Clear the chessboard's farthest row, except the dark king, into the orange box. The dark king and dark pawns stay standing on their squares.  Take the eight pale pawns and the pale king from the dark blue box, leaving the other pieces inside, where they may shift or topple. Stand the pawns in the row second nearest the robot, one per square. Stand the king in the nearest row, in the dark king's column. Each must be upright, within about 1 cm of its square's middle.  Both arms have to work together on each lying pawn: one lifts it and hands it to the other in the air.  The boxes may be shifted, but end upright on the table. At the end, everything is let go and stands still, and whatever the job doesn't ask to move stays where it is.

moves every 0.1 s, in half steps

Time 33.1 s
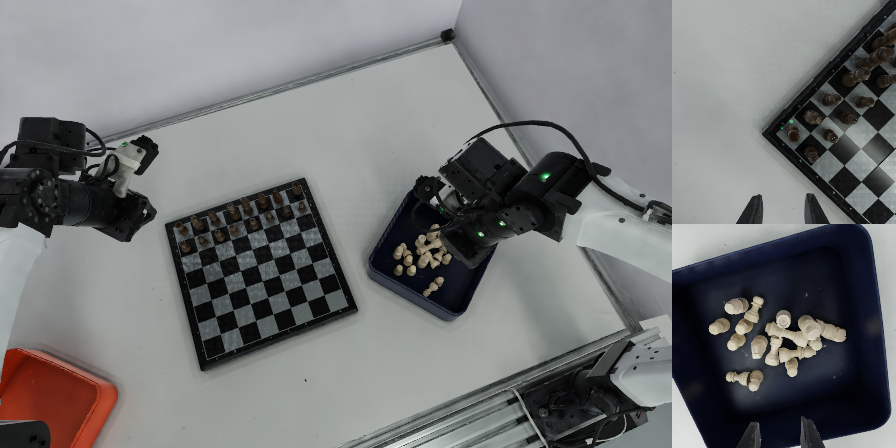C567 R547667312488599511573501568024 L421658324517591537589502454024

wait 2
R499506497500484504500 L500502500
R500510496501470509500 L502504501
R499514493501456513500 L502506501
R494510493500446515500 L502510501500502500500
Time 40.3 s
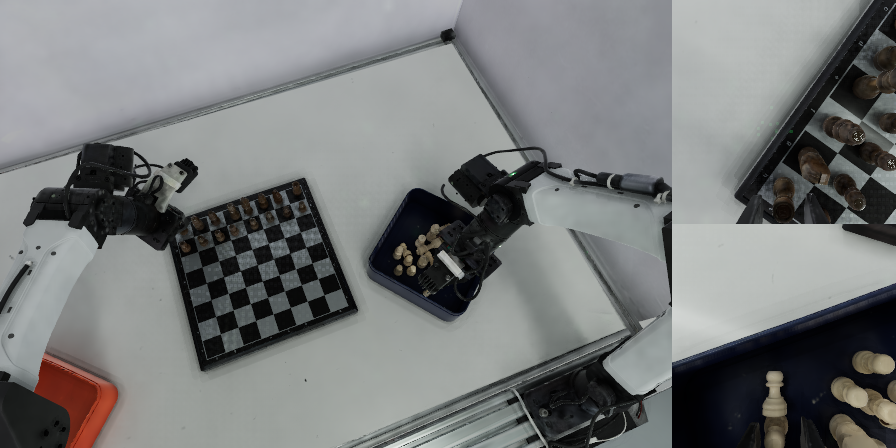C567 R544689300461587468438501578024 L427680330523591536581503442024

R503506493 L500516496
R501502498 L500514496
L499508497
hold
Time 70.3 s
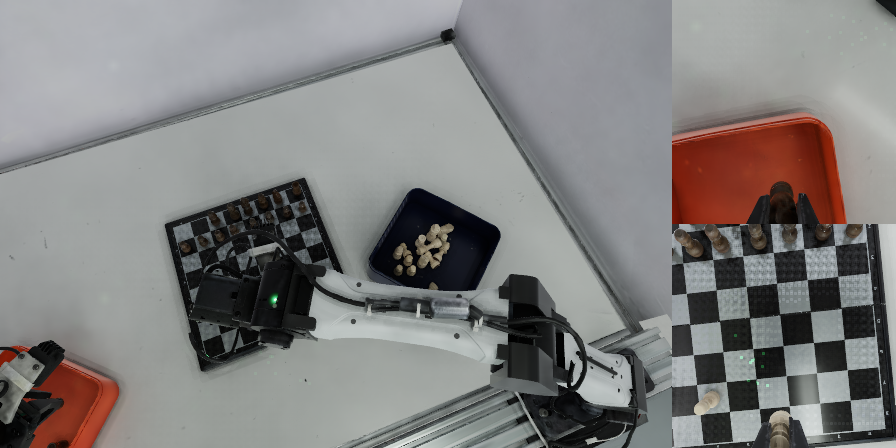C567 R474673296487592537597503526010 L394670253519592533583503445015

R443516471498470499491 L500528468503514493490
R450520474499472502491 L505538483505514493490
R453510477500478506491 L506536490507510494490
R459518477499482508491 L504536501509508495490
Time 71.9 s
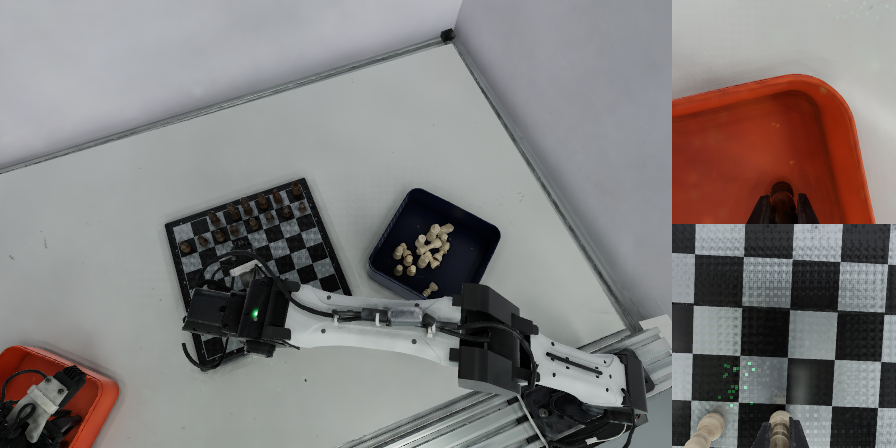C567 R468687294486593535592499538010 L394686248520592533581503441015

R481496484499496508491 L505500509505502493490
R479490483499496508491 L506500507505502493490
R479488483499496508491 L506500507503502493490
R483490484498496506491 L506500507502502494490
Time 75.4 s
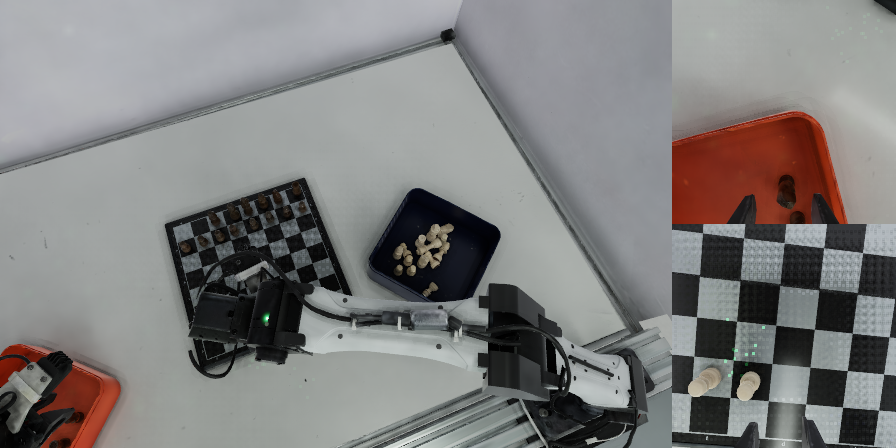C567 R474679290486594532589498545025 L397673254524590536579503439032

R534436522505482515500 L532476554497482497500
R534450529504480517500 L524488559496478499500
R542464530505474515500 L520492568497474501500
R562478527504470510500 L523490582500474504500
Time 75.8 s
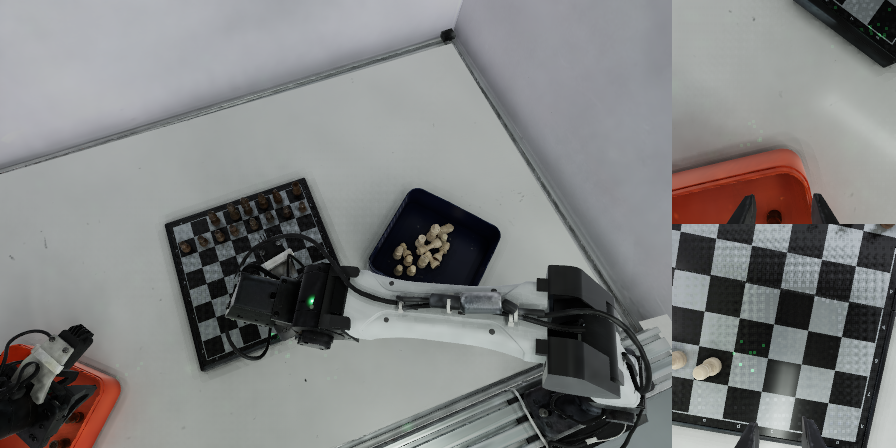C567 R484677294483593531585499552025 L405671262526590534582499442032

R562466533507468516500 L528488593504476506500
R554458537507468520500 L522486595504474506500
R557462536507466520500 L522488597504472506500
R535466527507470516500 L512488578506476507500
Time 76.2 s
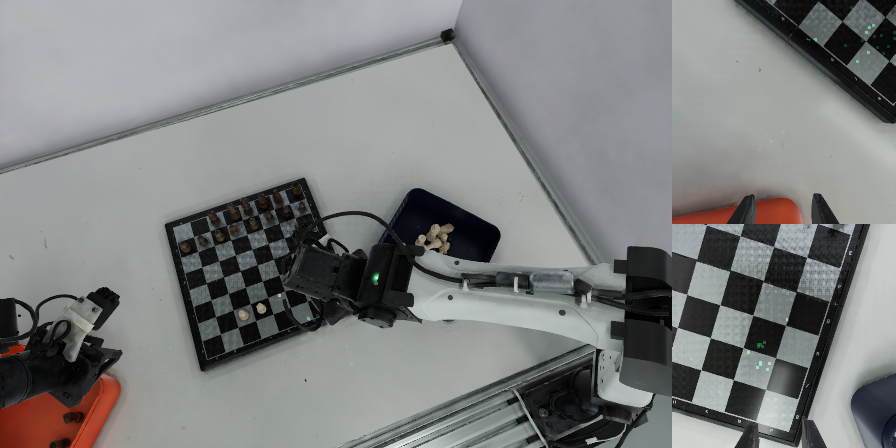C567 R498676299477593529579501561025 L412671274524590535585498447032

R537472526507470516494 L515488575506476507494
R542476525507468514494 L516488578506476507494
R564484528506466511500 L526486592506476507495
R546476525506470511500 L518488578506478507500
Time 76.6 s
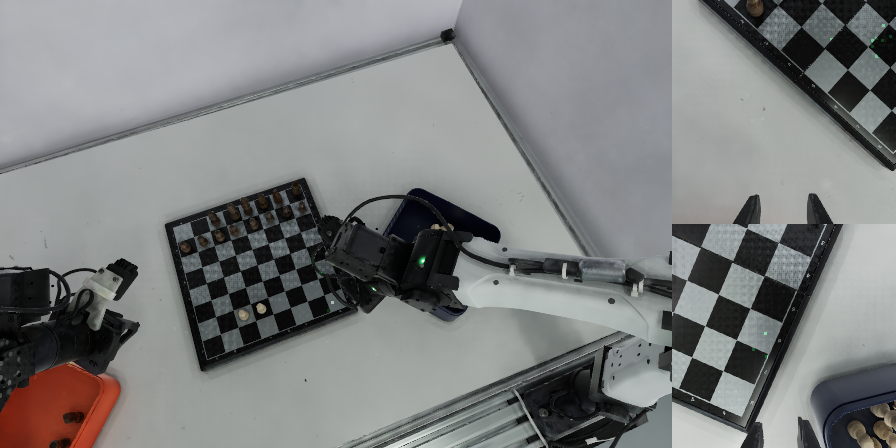C567 R508676303472592526571502570020 L417670283522590537587499451027

R543472526507470514500 L516488578507476505500
R545478522507466514500 L516488578507476505500
R565486521508464512500 L524486591507476505500
R550482520506470511500 L520488575507480505500
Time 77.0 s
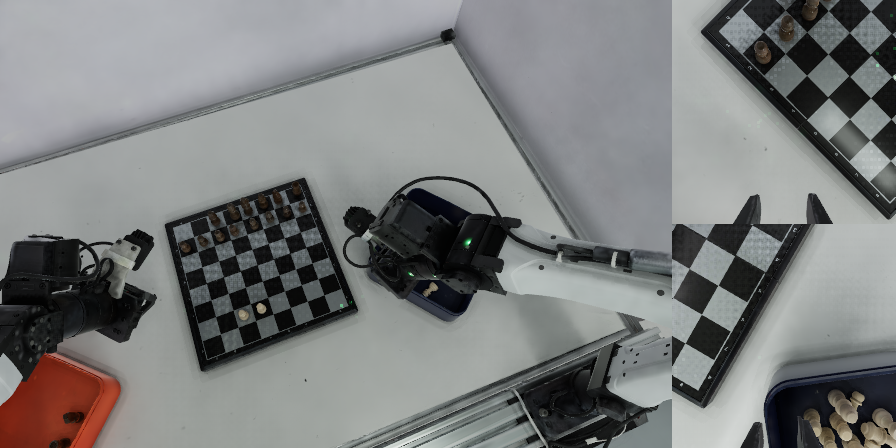C567 R518676308467591524564503577020 L422670294520590539590499456026

R547478523508468512500 L521490573506478507500
R546482520508464512500 L521490571504478506500
R563490521506462511500 L528488586504476506500
R551488518506468511500 L520490568504480506500
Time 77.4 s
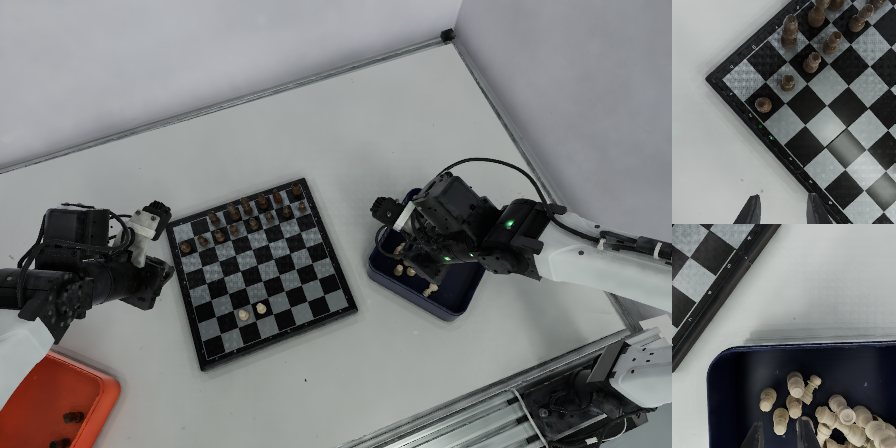C567 R529675313463591521555503583020 L428669304518589542592499461026

R547484517508466512500 L520494564502478505500
R548486515508462512500 L520494564502478505500
R561490516506460511500 L528490582502476505500
R569494521507460509500 L533494584502476505500
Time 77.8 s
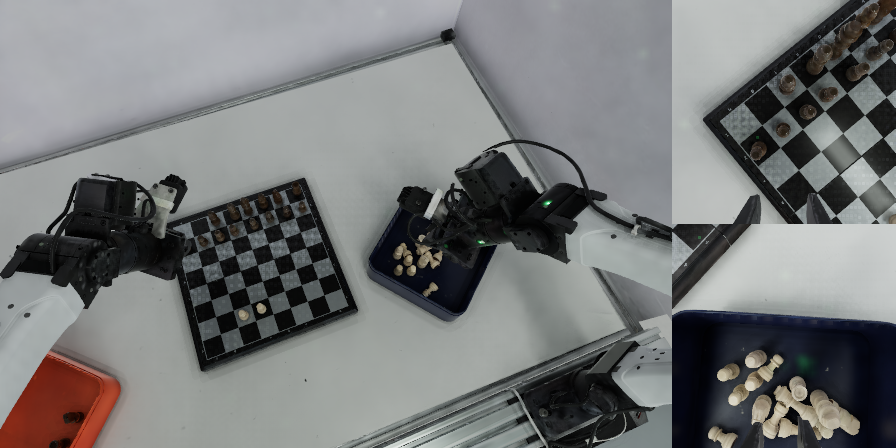C567 R539675318458589519546502589020 L434668315517589543594499466026

R562498512505460509500 L529498572502476505500
R550502498503460508500 L519500555500478506500
R538506491501464507500 L509500542500480506500
R528510490501468507500 L502500538500482506500
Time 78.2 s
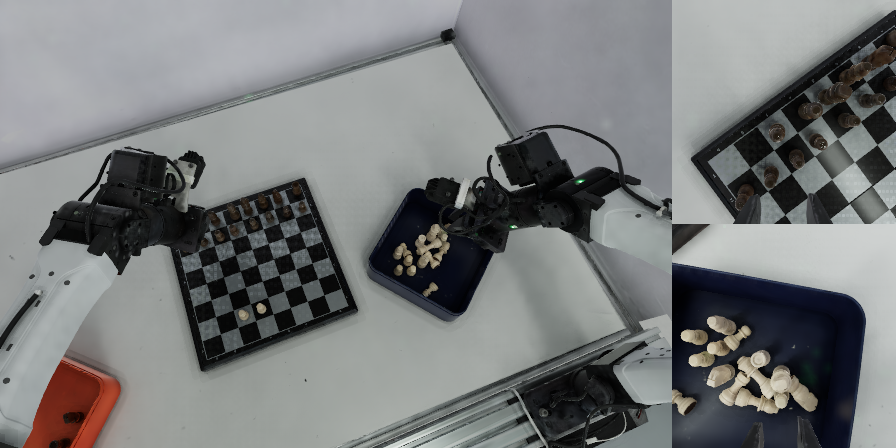C567 R549675323455588517535500594020 L440669324515588544596498471026

R520512487500472506500 L501500530501484507500
R517516485498476506500 L499502525501484507500
R507516481494482504500 L497500518501486507500
R499520480494486504500 L496502516501488507500
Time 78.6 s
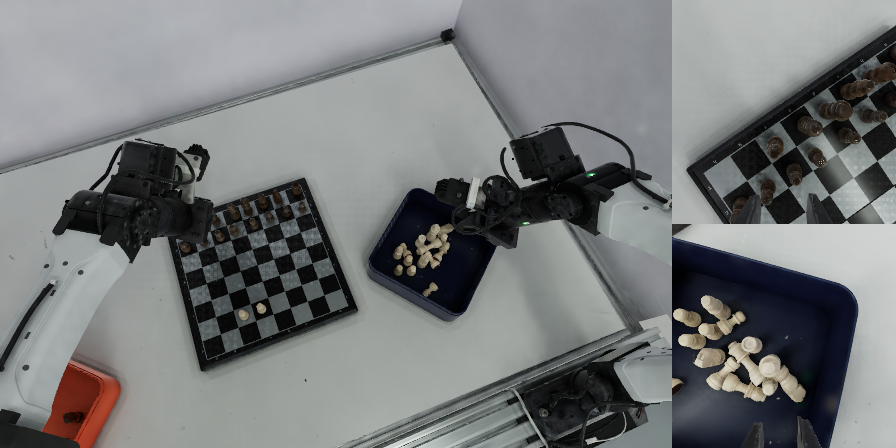C567 R552675324453587515528498596020 L441670327514589544596498474026

R493522480492490503500 L493502517503490508500
R492524482493492506500 L493504519503490508500
R491526486493492506500 L494506519504490506500
R489524489495494507500 L496506520504490506500
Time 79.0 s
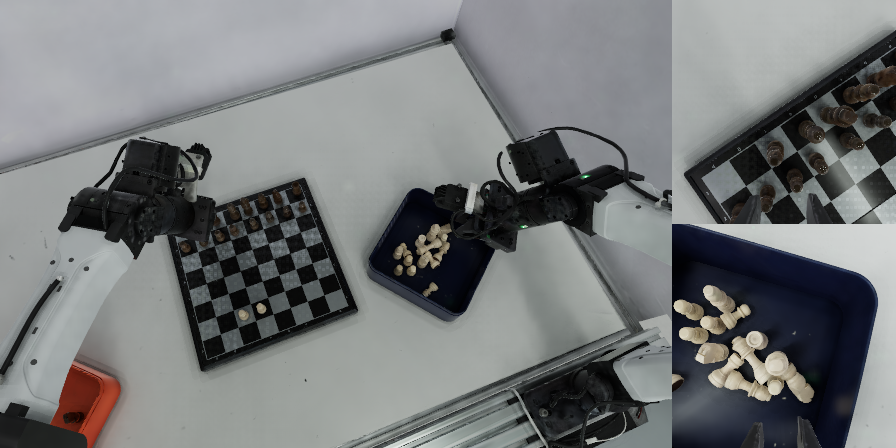C567 R552679323453588513527500596020 L441671328513589543597498474026

R488516493497494507500 L495502517504490506500
R490510494499494508500 L495498517506490507500
R490504492500494506500 L494494515506490507500
R491504490498494506500 L493494512506492507500
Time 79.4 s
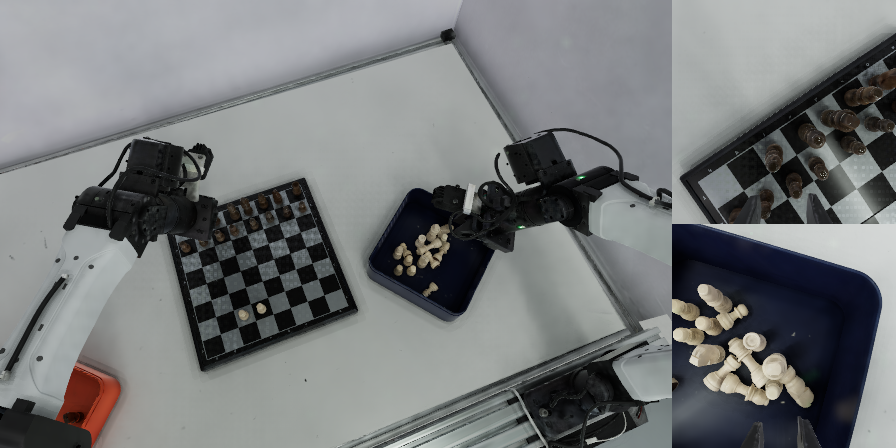C567 R552680323453587513526500596020 L441672328513589543597498475026

R491504490498496506500 L493494512506492507500
R491504490498496506500 L491494512506492507500
R493504491498496506500 L493494512504492506500
R494502493498496506500 L496494511505494504500
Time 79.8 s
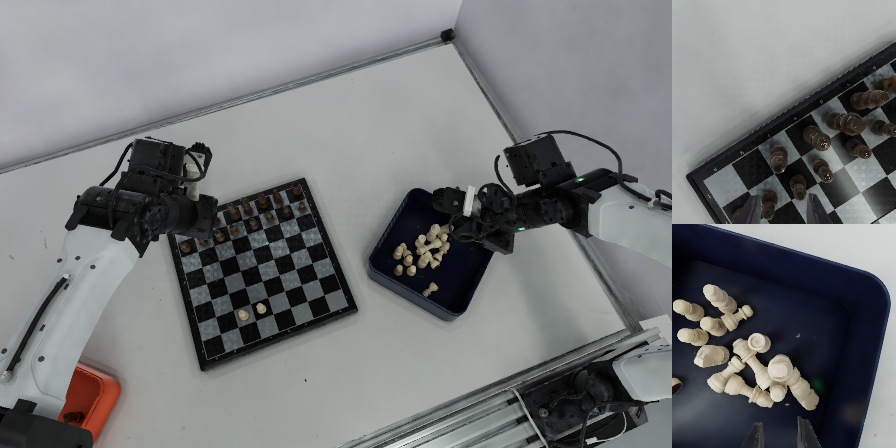C567 R551680322452587512525501597020 L441671329510589545597501477026

R497500497 L497496507
hold
hold
hold
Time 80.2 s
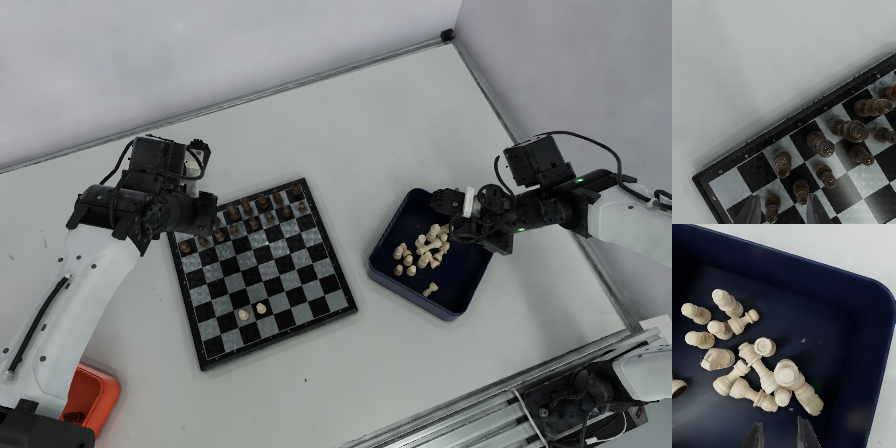C567 R550680322450586511524502597020 L440671330508589546598502479026

hold
hold
hold
hold
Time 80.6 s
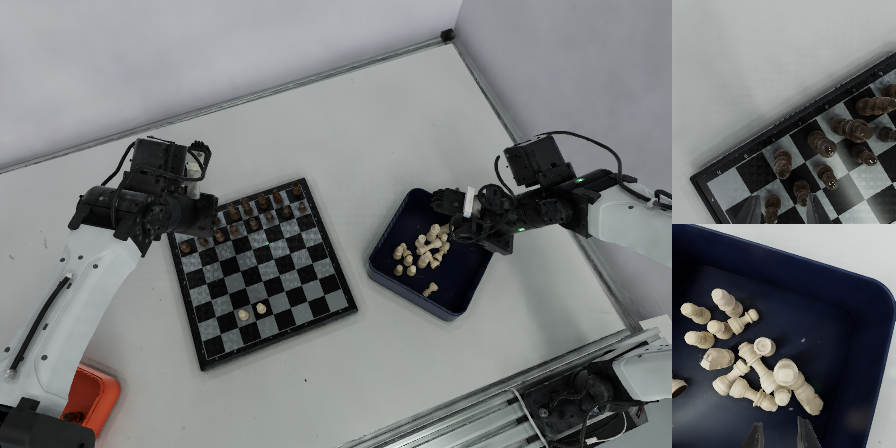C567 R550680322450586511524502597020 L440672330508589545598502479026

L502494501
L502492501
L502492501
R499512502 L501506503
R497526503 L500518504
R492534503 L499530508
R489534506 L499534508
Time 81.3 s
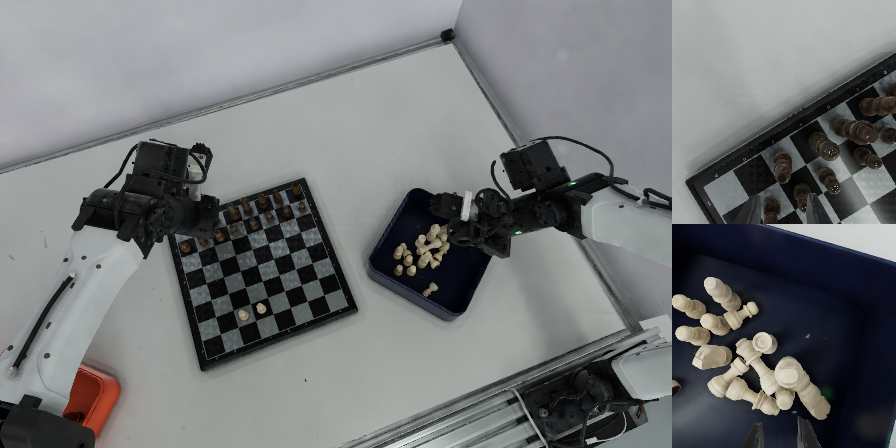C567 R551684321451586509524504597020 L440674330508589546598502479026

R488518508 L500528511
R487512512 L500532511
R485508511 L499536508
R484510509 L499542508
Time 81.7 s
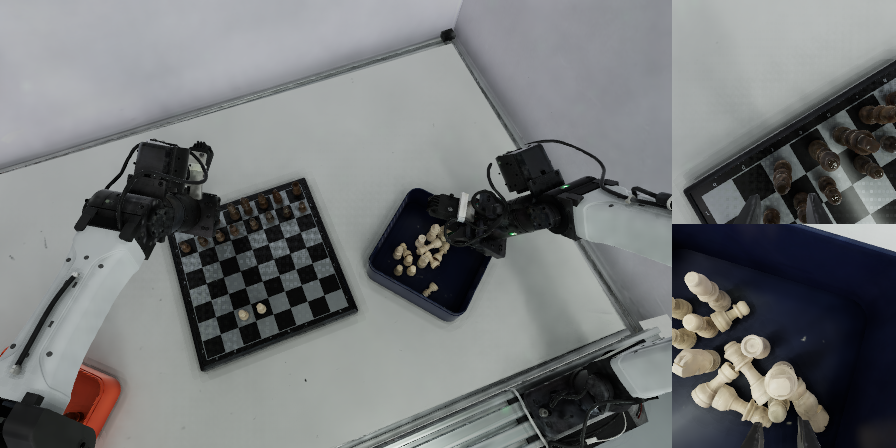C567 R550687322450586510524502597020 L441674331508588547598502479026

R483514504 L499544508
R484514502 L499542508
R486512503 L499536508
R488510504 L500528511
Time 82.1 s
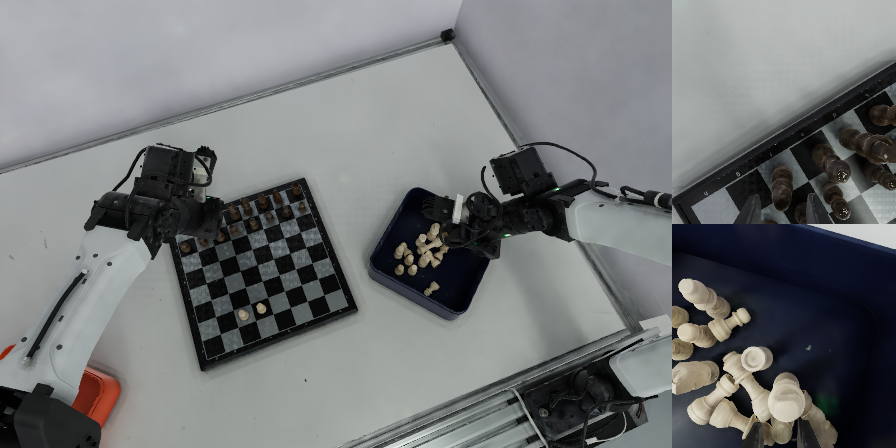C567 R548689323449586510523503597020 L441679332508589546598502479026

R492506503 L498520510
R495504502 L498516510
R495504502 L500512511
R496502500 L500510511
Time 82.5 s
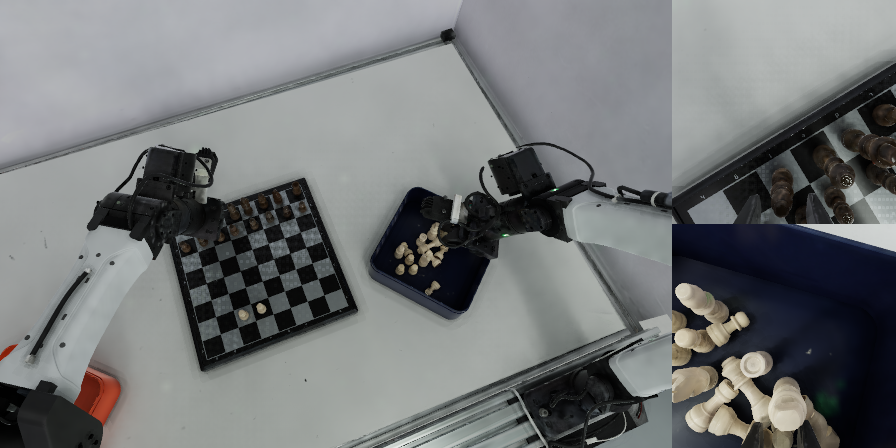C567 R548689323449585510523502597020 L441680332508589545598502479026

R496502500 L498510510
L498508510
L499508508
L500504506
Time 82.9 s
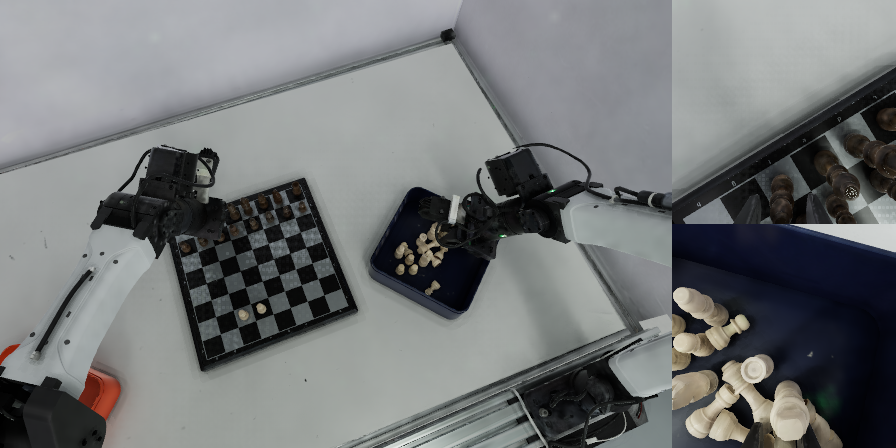C567 R547690323450586511524502597020 L441681332508589545598502479026

L501498503
L499496502
hold
hold
hold
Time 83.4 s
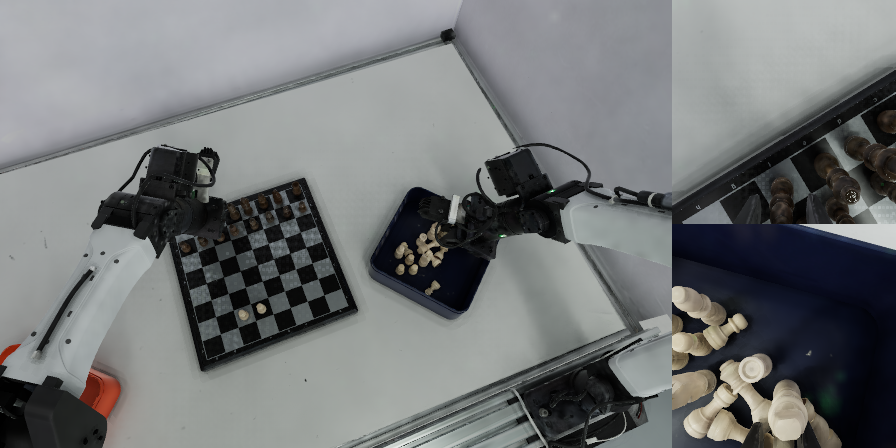C567 R547690323450586511525502597020 L441681333508589545598502479026

R500500500500500500480 L500498500500500500474
R500500500500500500480 L500498500500500500474
R500500500500500500491 L500498500500500500487
R500500500500500500491 L500498500500500500490
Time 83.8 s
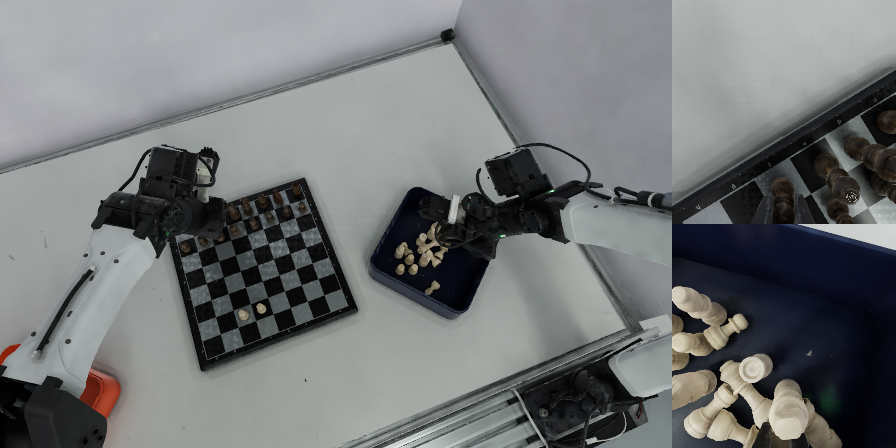C567 R547690323450586511525502597010 L441681333508589546598502479011

R500500500500500500491 L500498500500500500490
L501498498500500500490
R500494500 L496496499
R500490500 L492492499
R500478500 L482480502
R500466500 L475468503
R500444500 L457454500
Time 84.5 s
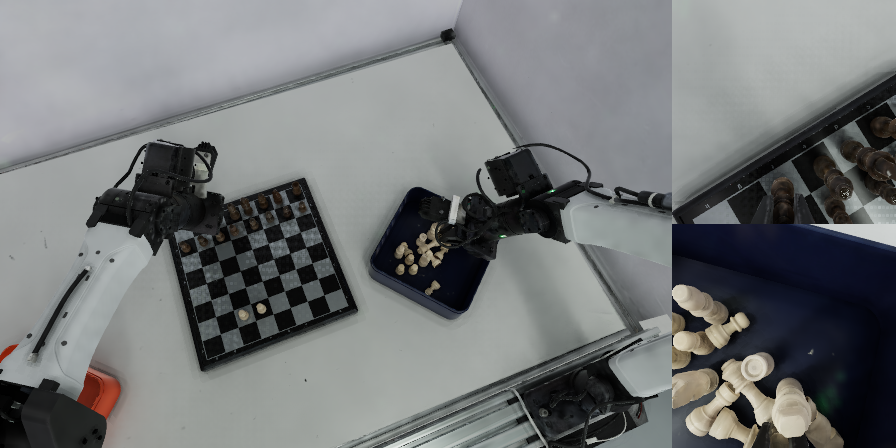C567 R548690322451587510525503597010 L440677334508587548598502478011

R499424502 L440452493
R491404505 L432460471491500501490
R488400502 L430462453491500501490
R478414489 L437460432494500500490
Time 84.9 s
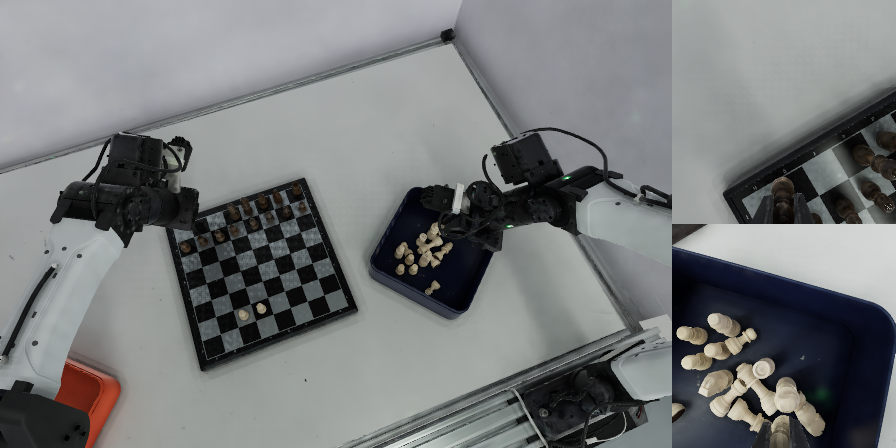C567 R546679323450586511524501597010 L430675332507589545598503480011

R471428482 L443452417
R475446481 L460446439
R468456483 L462450444510500497490
R462458487500506500491 L463466442510500497490
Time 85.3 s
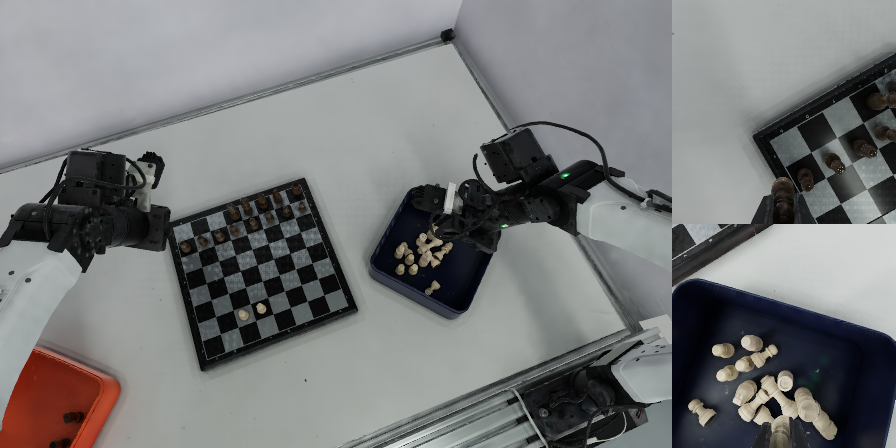C567 R541674319451587509523503597010 L423669321506590544598503481011

R450456484502506501491 L456484422
R460458493504506501491 L465482443
R457462496503508503491 L463476447507500499490
R451466493503510503491 L465476443508500497490
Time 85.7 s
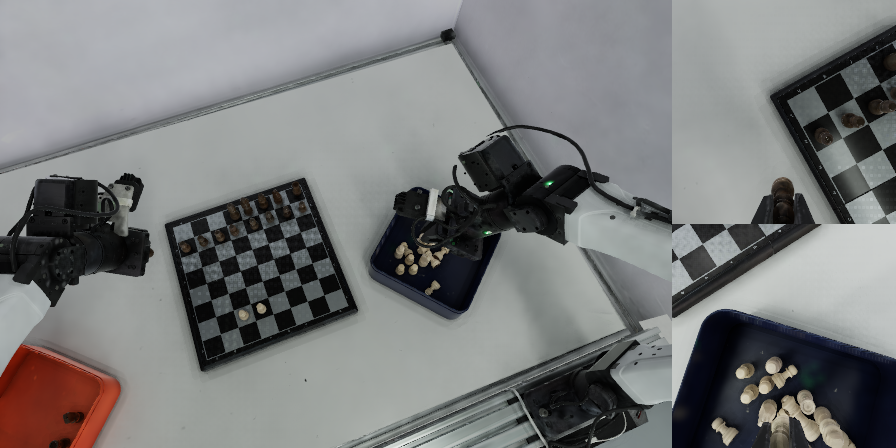C567 R534672316452587508523504597010 L417669312505590544598503482011

R434468487505508504491 L461486420
R443470492505508504491 L466484435
R440476500505510504491 L464482438507500499490
R436480503505510504491 L466484435
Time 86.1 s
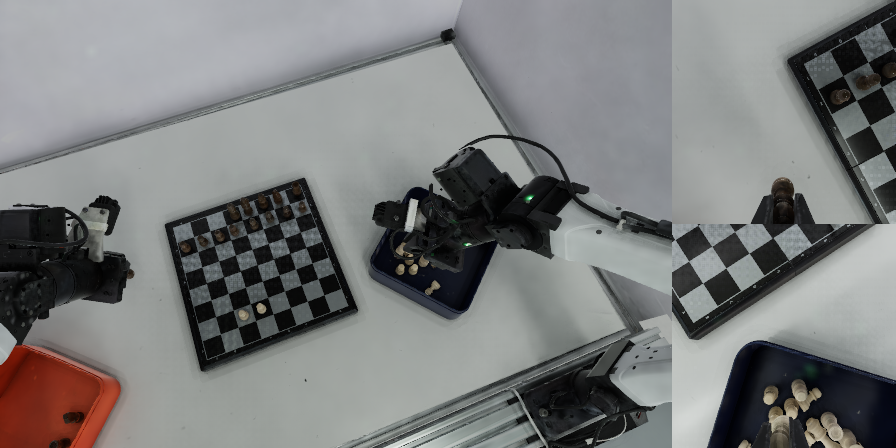C567 R526671311453588508524504597010 L411667302505589545599502484011

R422480497507510505491 L461494415503500499490
R434478499506508507491 L467490431
R433476501506510507491 L466488435
R431474505506510507491 L467494431503502499490
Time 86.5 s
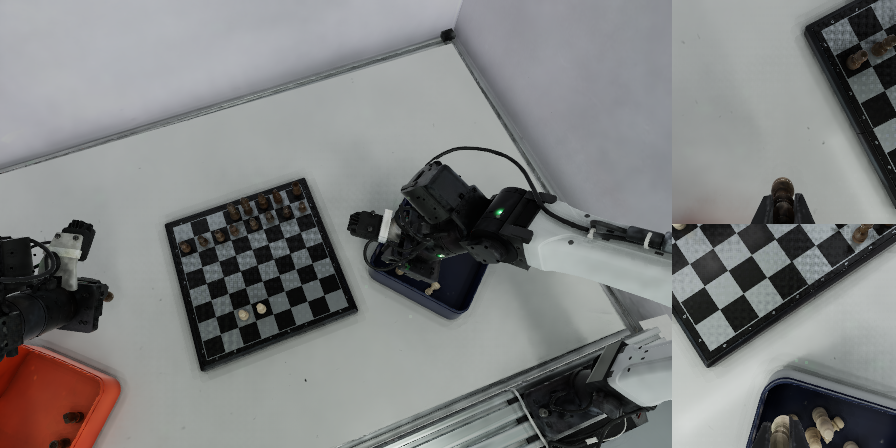C567 R517671307454588509525504597010 L405665292504589546599503485011

R417476497506510507491 L462502412499500497490
R430478498506508507491 L469500425
R432478497506508507491 L471498428
R432476499506510507491 L473500422
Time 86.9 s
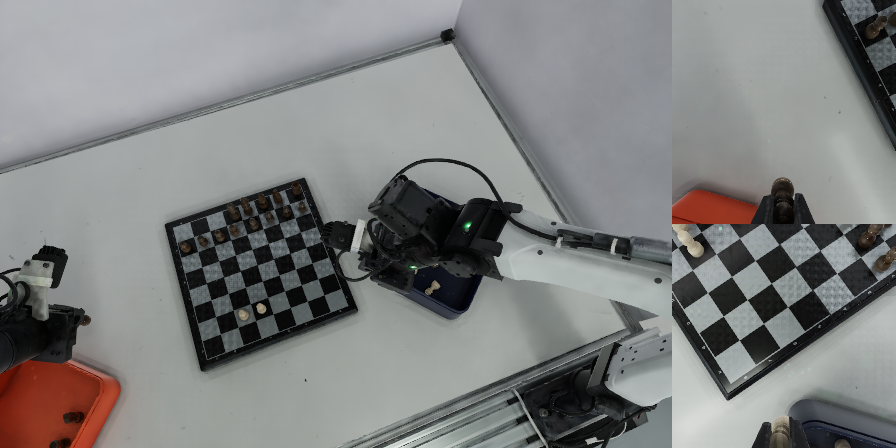C567 R508672304454588509525503597010 L398664282503588547599504487011

R418474495505508509491 L466508407497502497490
R430476498505508509491 L473506422
R432478497505508509491 L478506420
R430476498506510507491 L479510416495504496490
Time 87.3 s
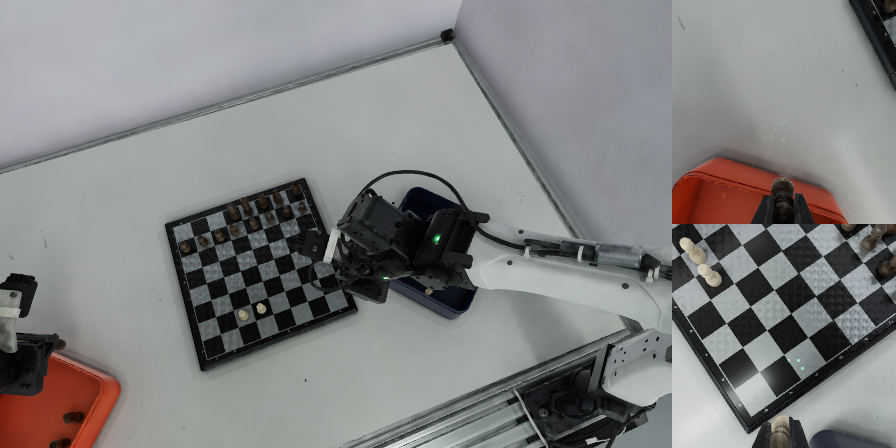C567 R498672300454588510526503596010 L392662272501587549599505489011

R417474493506508507491 L473516399493502495490
R429476495504508506491 L480514415493502495490
R438484493502508505491 L482516415494504493490
R442488494503508503491 L485520414492506493490
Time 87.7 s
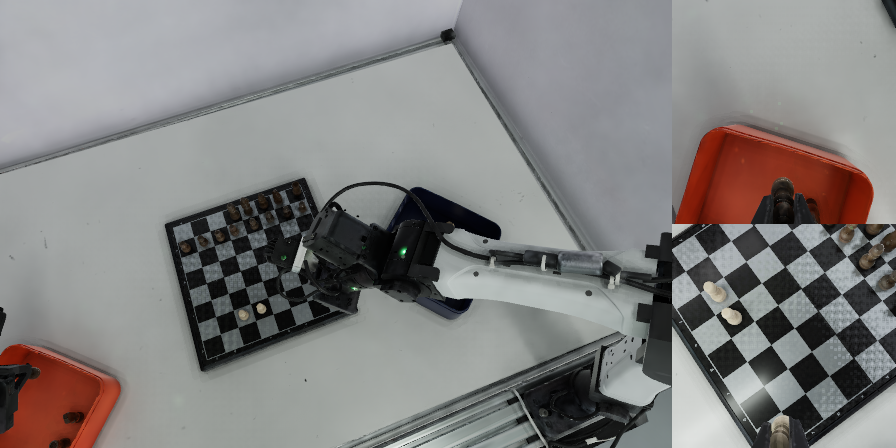C567 R487671297452587511527503596010 L385661262499587549599506491011

R435490491503508503491 L480526404490504492490
R427498484503506503491 L480534399492504493490
R429506483502508501491 L485544403492506493490
R449504493502508501491 L500544425493508491490
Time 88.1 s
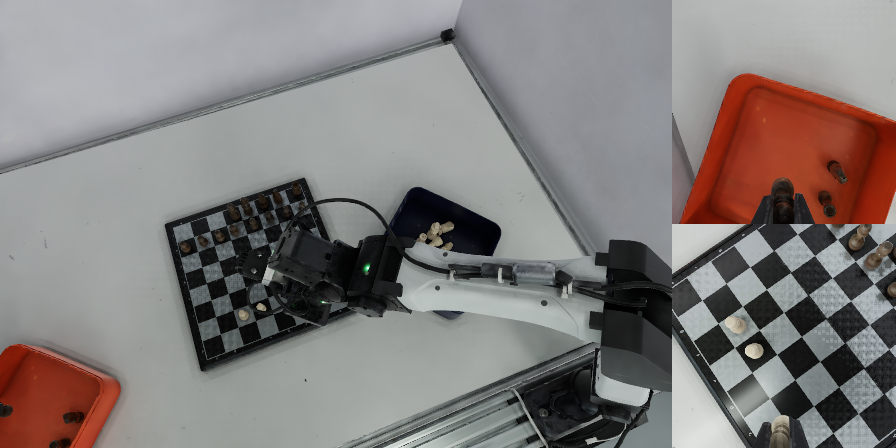C567 R477674293452587511528503596010 L377664249497588548600506495011

R460512499504508501491 L508558443495510491490
R470518505504508501491 L514566458497510490490
R473510509505506504491 L515560467499508491490
R472512510504506506491 L513556479500506494490
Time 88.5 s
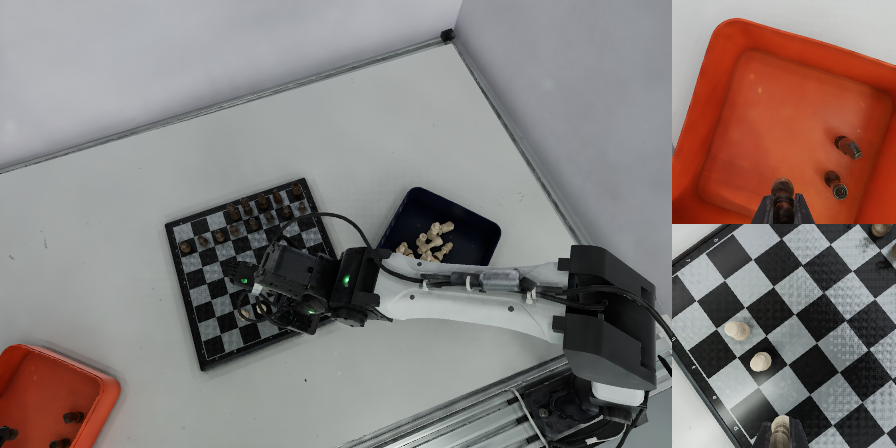C567 R475680291455589511529503596010 L377671242500589545600504493011

R473506513505504509491 L511550494502506494490
R475504514504504510491 L515556495502506494490
R480508513505504509491 L516556493501504492490
R485508511506504507491 L514542493500502494490
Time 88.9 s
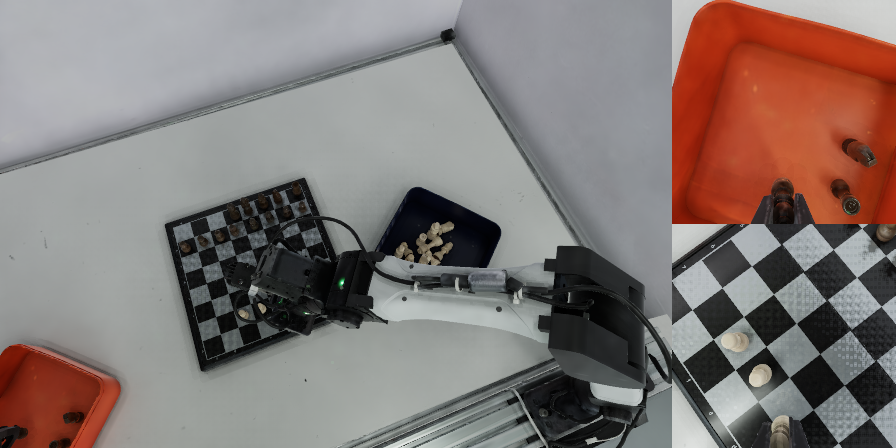C567 R473681292453587512530503595010 L377677243500589545599505491011

R490512509504504506491 L513534494500502494490
R493514508 L514532493500502494490
R494516509 L517538490499502491490
R493516508 L518542488497502490490
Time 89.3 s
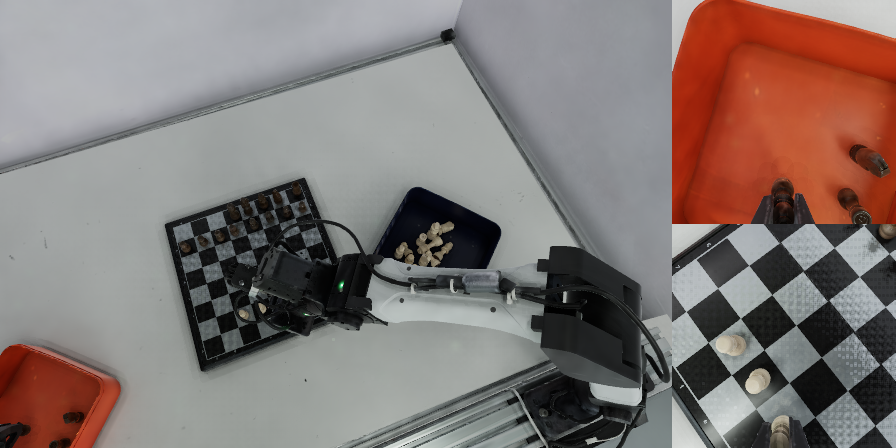C567 R472684292452587513530503595010 L376679243499589546599506491011

R494516509 L518540488499502491490
R494512509 L518534488499502491490
R494508509 L518526488499502493490
R494502509 L518522488499502491490
